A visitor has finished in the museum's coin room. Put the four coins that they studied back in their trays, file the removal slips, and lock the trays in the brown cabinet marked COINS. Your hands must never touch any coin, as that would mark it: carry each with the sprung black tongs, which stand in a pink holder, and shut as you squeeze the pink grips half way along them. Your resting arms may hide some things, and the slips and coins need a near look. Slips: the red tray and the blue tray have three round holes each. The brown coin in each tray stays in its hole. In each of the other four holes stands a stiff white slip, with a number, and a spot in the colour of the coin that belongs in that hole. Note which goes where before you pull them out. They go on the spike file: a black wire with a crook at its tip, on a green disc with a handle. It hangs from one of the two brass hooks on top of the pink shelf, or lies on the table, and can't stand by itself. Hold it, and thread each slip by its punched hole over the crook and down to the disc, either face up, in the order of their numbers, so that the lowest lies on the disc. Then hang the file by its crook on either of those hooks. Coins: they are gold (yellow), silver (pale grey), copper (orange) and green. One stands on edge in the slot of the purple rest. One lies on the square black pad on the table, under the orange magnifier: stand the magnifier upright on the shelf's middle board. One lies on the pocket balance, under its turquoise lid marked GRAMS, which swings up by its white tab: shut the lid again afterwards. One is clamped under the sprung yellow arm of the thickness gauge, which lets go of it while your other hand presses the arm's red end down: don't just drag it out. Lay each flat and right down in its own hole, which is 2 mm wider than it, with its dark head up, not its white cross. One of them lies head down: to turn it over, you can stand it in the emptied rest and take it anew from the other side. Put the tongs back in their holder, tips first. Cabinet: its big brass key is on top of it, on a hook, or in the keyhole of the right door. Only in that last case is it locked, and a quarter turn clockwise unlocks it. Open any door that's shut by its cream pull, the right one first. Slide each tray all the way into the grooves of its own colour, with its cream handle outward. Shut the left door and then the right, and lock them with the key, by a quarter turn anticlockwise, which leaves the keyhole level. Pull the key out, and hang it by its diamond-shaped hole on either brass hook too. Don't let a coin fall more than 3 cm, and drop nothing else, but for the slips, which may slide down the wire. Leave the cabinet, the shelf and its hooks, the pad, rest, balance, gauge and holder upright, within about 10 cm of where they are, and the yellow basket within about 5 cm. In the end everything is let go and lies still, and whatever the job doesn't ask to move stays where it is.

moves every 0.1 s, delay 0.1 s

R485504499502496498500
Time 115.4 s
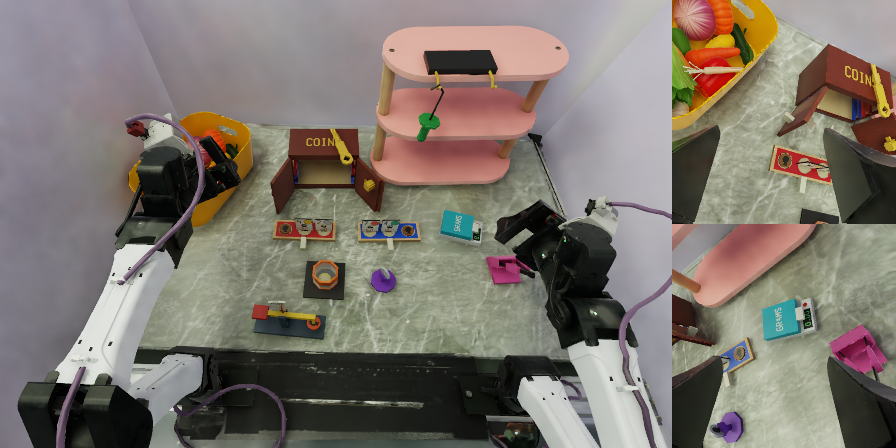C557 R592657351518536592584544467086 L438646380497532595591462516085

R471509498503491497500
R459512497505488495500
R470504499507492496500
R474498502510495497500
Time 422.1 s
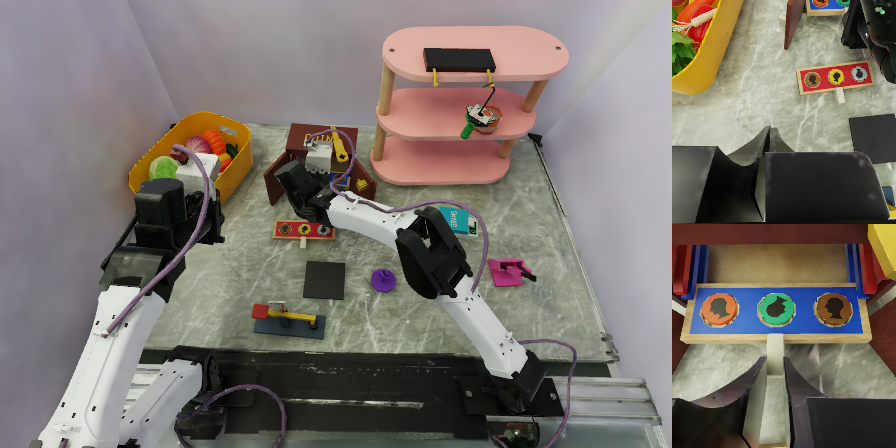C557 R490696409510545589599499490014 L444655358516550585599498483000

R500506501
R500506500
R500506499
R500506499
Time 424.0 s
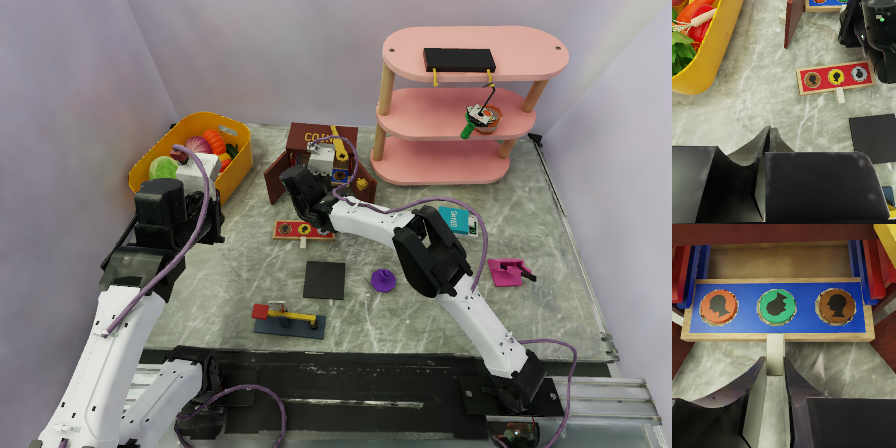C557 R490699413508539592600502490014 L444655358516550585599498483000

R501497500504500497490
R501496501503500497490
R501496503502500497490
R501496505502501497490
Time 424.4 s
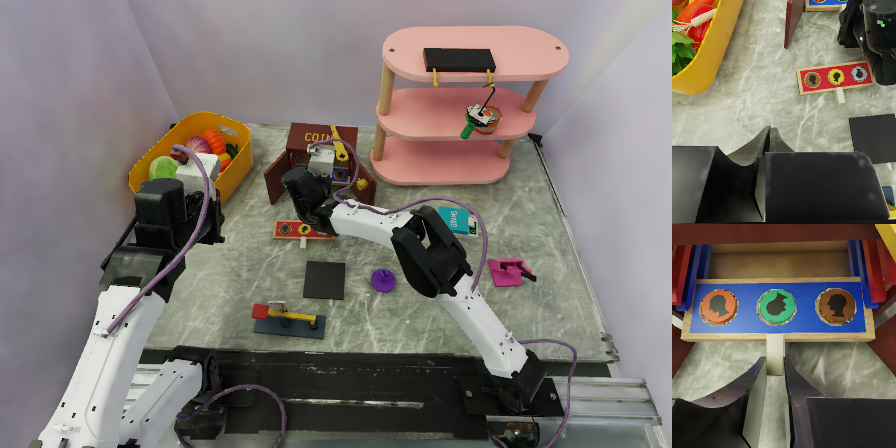C557 R490699413508537593600502491014 L444655358516550585599498483000

R500495507502501498490
R501495509
R501495508
R501495509
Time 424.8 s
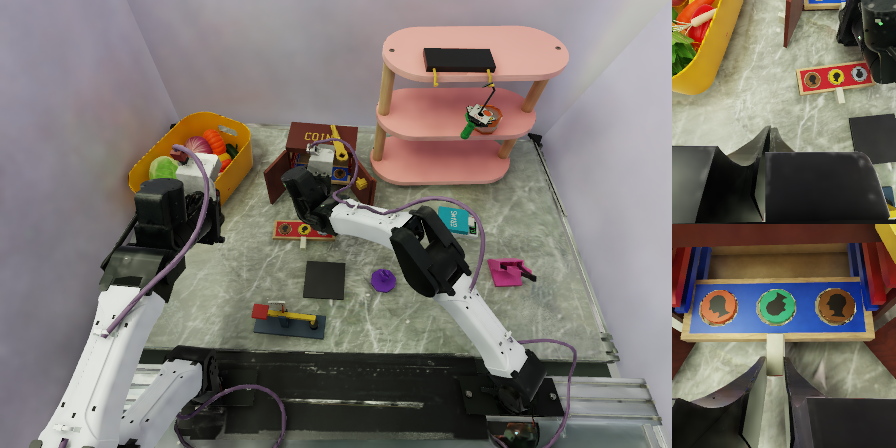C557 R490699414509536593599502490014 L444655358516550585599498483000

R502495511
R502495510
R502495510
R502495510
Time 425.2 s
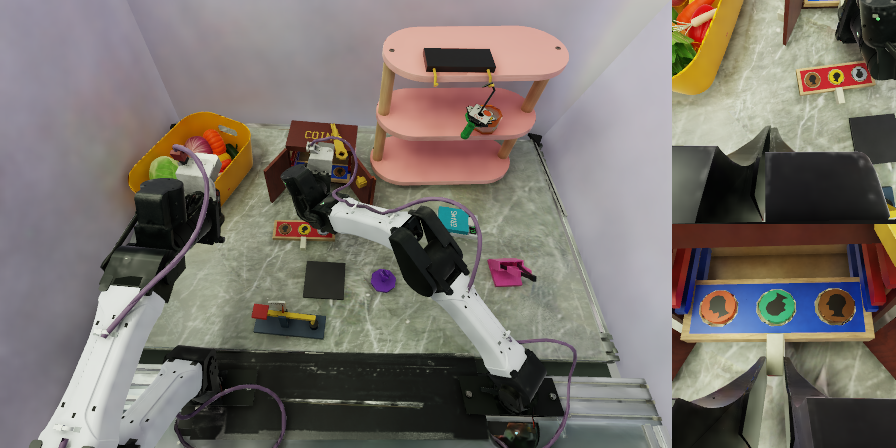C557 R490699416509536593599501490014 L444655358516550585599498483000

R502495509
R502495508
R502496506
R502496505
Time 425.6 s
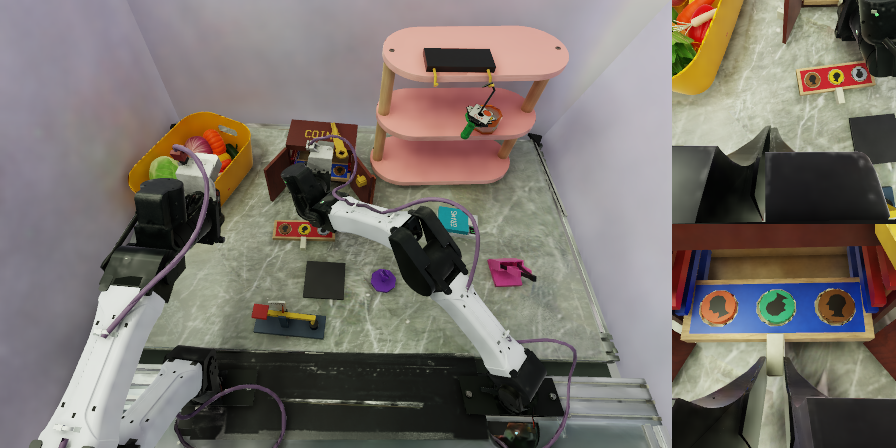C557 R490699417509536593599501490014 L444655358516550585599498483000

R502496505
R502496505
R502496505
R502496503
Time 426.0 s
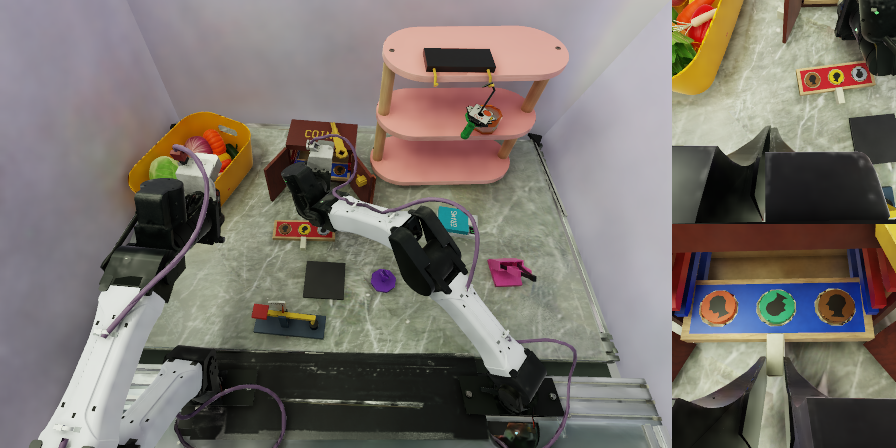C557 R490699418509536593600501490014 L444655358516550585599498483000

R502496501
R501497499
R501497499
R501497499
R501497499
R501497499
R501497499
R501497499
R501497499
R501497499
R501497499
R501497499500500499514
R501497499500500499513
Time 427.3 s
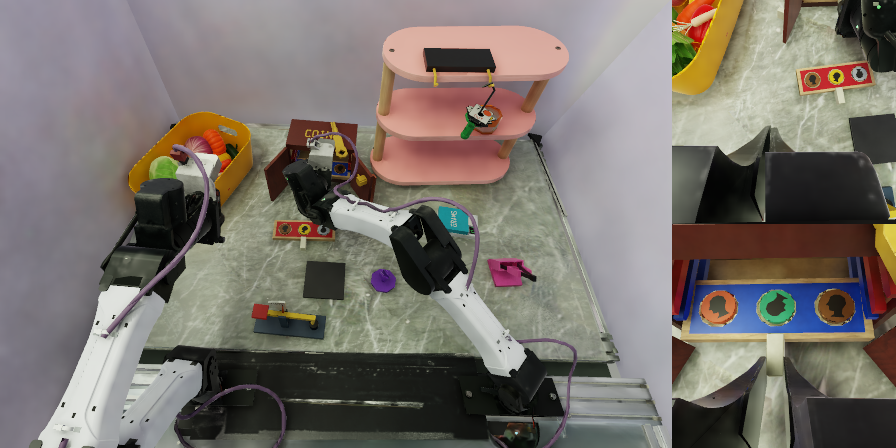C557 R490699418508536593600501491014 L444655358516550585599498483000

R501497499500500499511
R497498497
R495498496
R496498496
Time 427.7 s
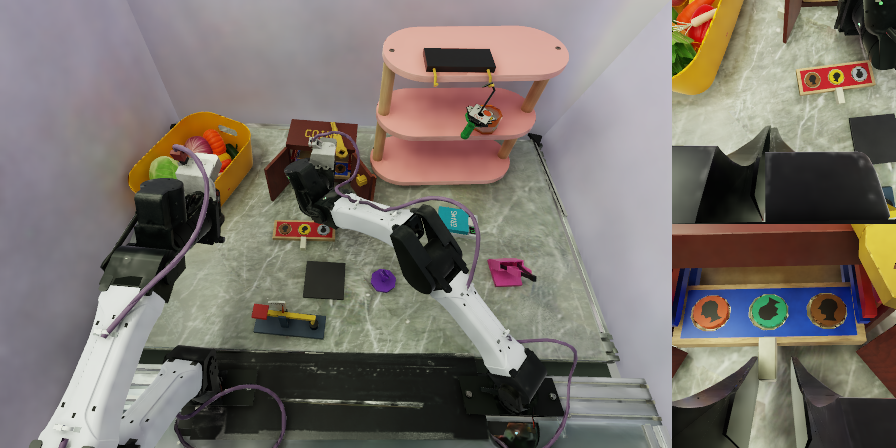C557 R492699419510535593599500489026 L444655358516550585599498483000

R496498496
R495498486
R495498477
R494502474506499498481
R494501478514501498481
R496498487514502498487
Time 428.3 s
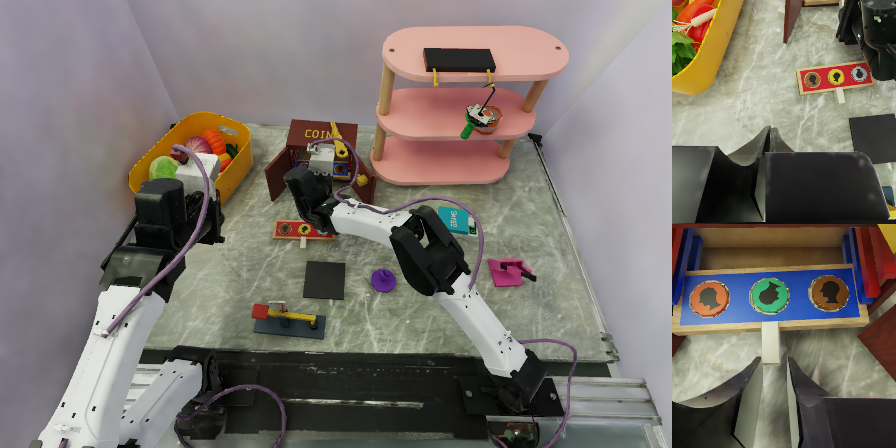C557 R491700414509533594600499491014 L444655358516550585599498483000

R498498492509502498494
R498498498505501498494
R498498503503501499494
R499498506503501499490
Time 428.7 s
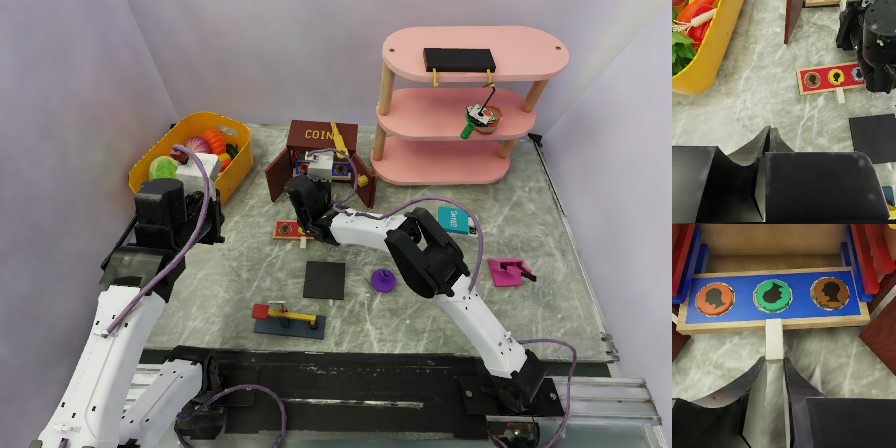C557 R491700414510527596600498491014 L444655358516550585599498483000

R499498509503501499490
R497498511503501499490
R496498513503501500490
R497498512
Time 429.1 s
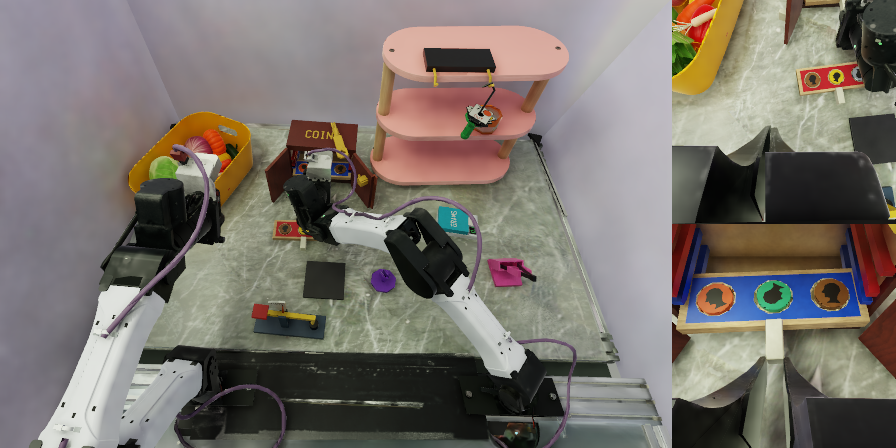C557 R491700415511527596599497490014 L444655358516550585599498483000

R498499513
R498499514
R498499514
R499500515
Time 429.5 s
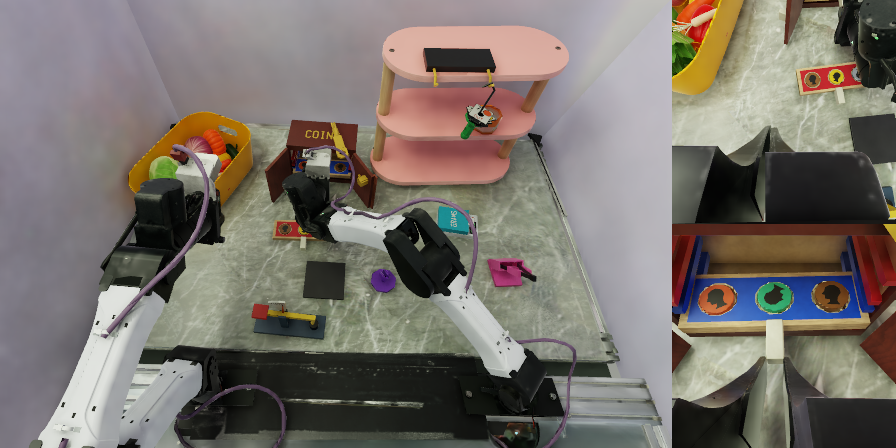C557 R491700417511526596599497489014 L444655358516550585599498483000

R498500514
R498500514
R498500512
R499501509
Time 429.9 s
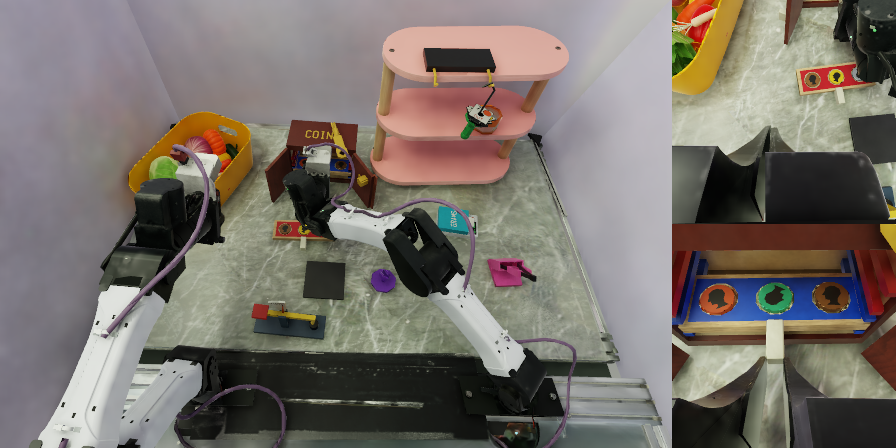C557 R491700419512526596599497489014 L444655358516550585599498483000

R498501508
R498501508
R498501508
R498500507
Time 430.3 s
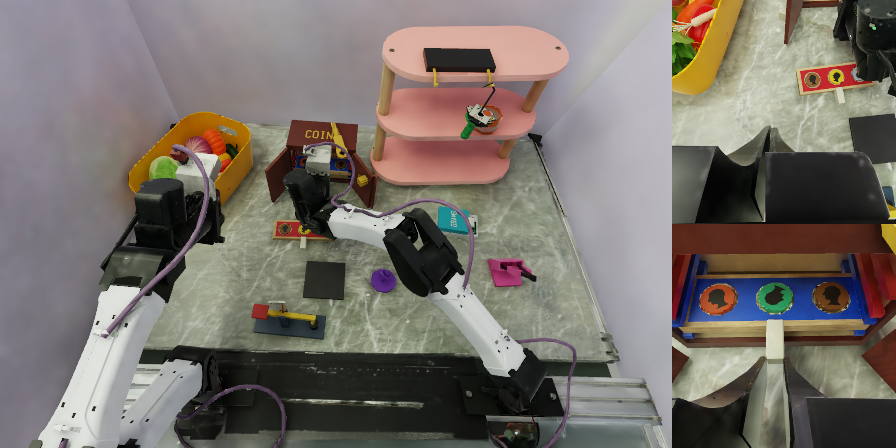C557 R491700420512526596599497489014 L444655358516550585599498483000

R498500505
R498500502
R498500501
R498500500
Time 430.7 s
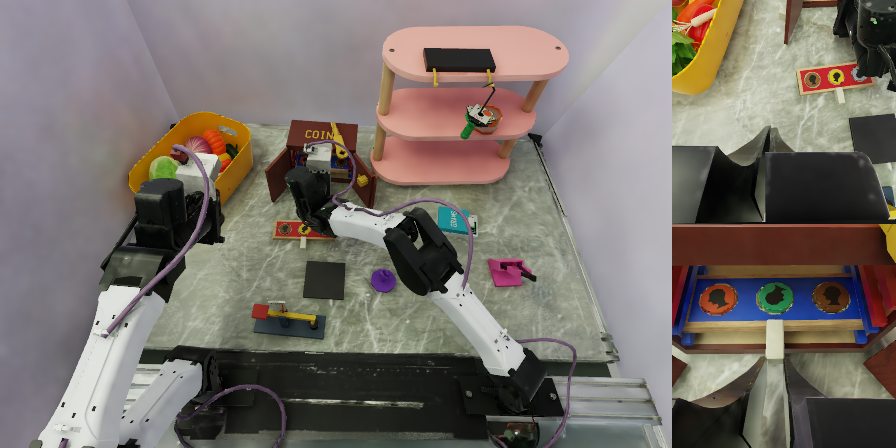C557 R491700421511525596599497490014 L444655358516550585599498483000

R498500499
R498500499
R498501499
R498501498
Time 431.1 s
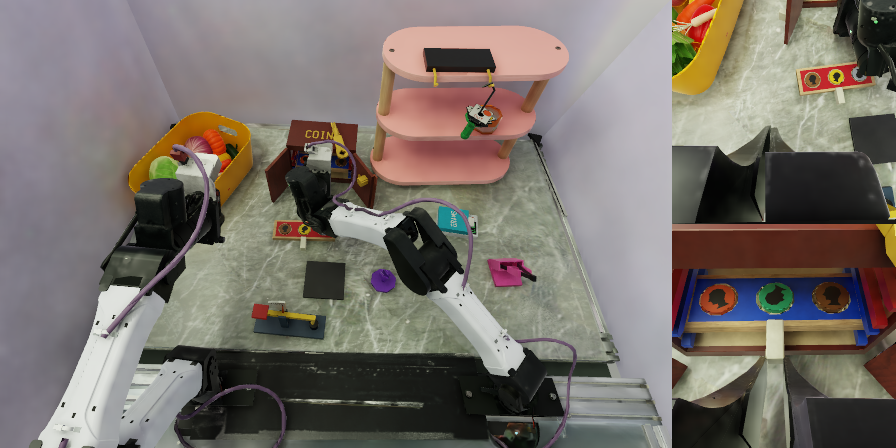C557 R491700421511525596599497489014 L444655358516550585599498483000

R498501498
R498500498
R498501498
R499501498
R499501501
R499501504
R499500507
R499499510
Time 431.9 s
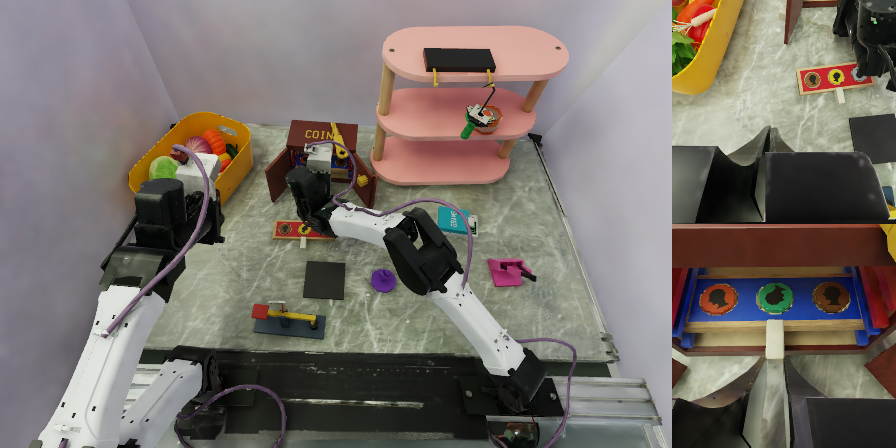C557 R491700422511524596599498489013 L444655358516550585599498483000

R500499509
R500499508
R500499508
R500500507
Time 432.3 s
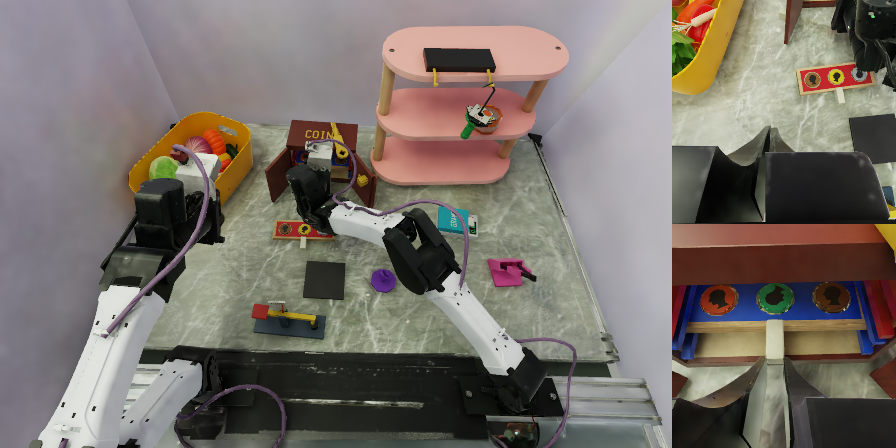C557 R491700424511524597599499488013 L444655358516550585599498483000

R500499508
R500500508
R500499507
R500500505
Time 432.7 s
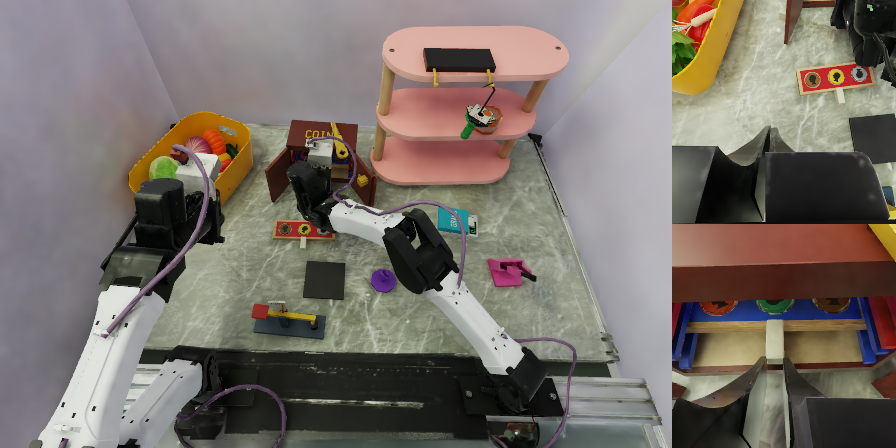C557 R491700426512524596599499488013 L444655358516550585599498483000

R500500503
R500500503
R500500503
R500500503
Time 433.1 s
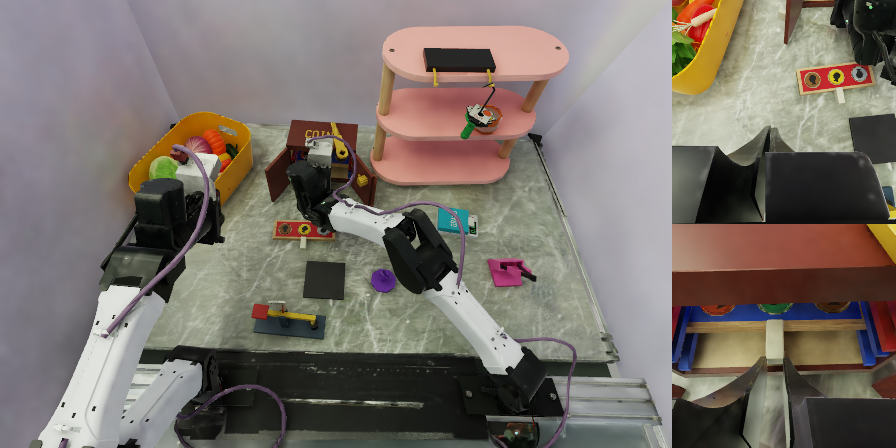C557 R491700426512524596599499488013 L444655358516550585599498483000

R500500503
R501500502
R501500502
hold
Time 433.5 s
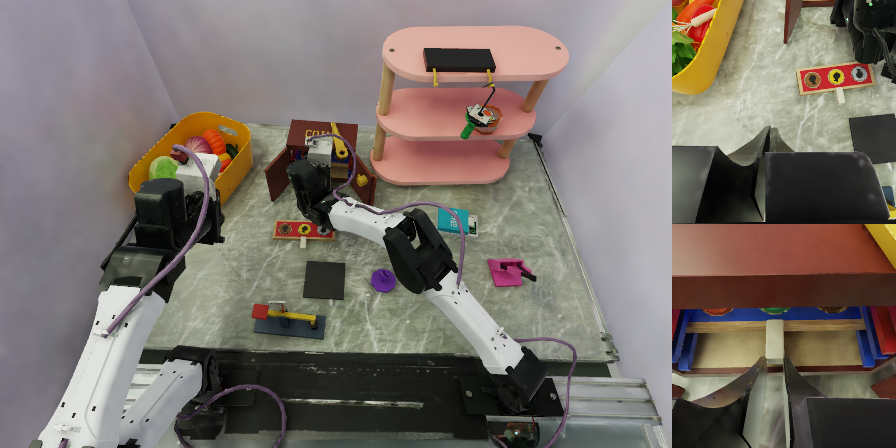C557 R491700427512524596599498489013 L444655358516550585599498483000

hold
R501500501500499499514
R501500501500499499514
R501500501500500499512
hold
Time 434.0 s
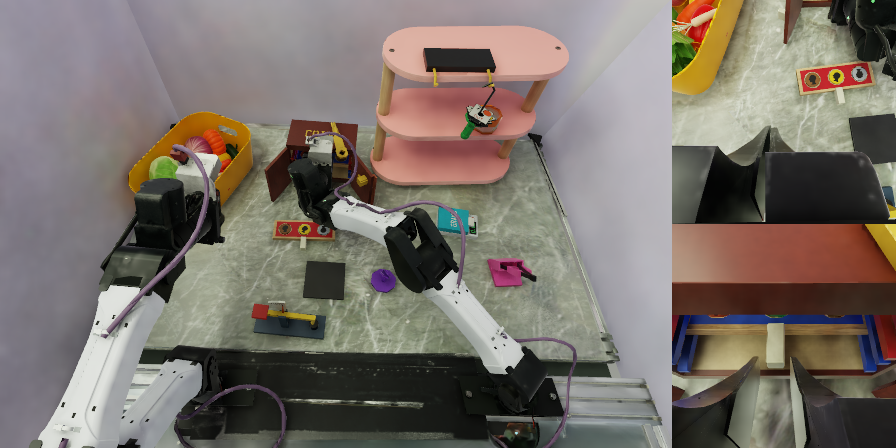C557 R492700428510525596599498490026 L444655358516550585599498483000

R497500495
R496501494
R498502495
R498501481
R497501466
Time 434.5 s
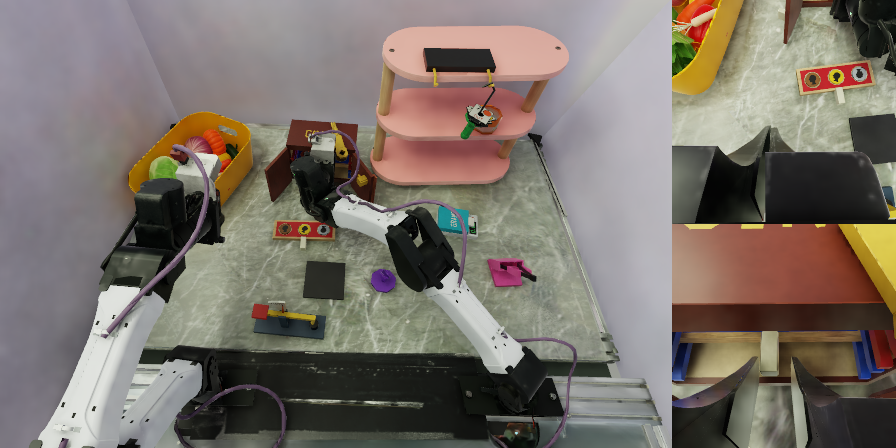C557 R492699429511524596599498489026 L444655358516550585599498483000

R498501466
R500480464501500502500
R502456467503499505500
R509450466503500506500
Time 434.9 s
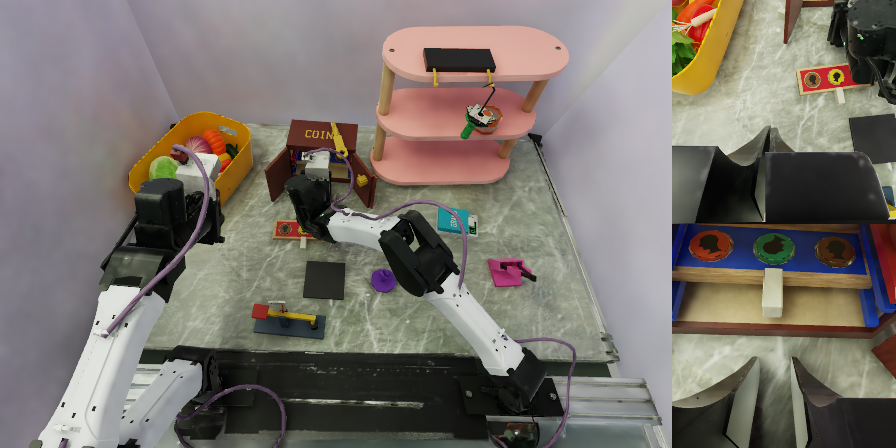C557 R492706417510529595599491492026 L444655358516550585599498483000

R511438475505500507500
R513433482505500508500
R517435486504499506500
R516451490503499505500
